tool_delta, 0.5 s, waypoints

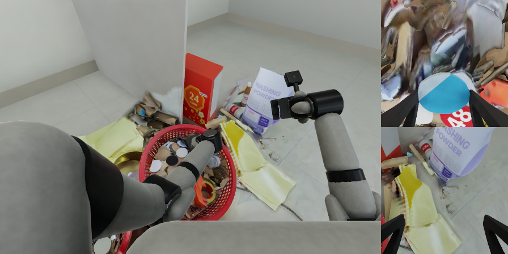R 346 437 526, 13 65 75, 98 -22 2, 89. L 20 681 496, -9 96 26, 46 27 -85, 55. Base. Camera 914, 0 72 70, 100 0 0

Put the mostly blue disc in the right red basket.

R500500500500500500499 L502500509501500500495 B500500500
